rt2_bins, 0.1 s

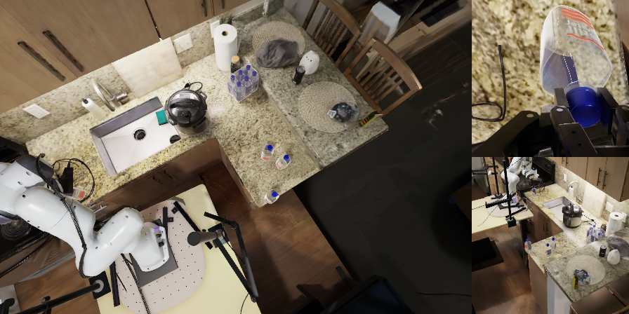R -368 451 179, -28 8 -96, -27 -96 -1, 30. Camera 412 -154 1458, 13 27 -96, 90 -44 0

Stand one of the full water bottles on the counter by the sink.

0 128 128 128 128 128 128 254
